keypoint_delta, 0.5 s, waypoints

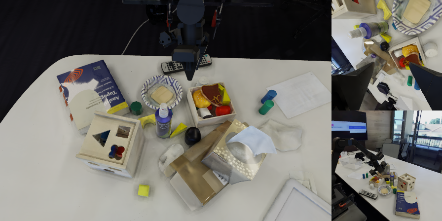R 79 491 374, 9 85 -52, 33 46 82, 73. Camera 693, 0 89 45, 100 0 0

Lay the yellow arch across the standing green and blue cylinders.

R429546452467529535535487494
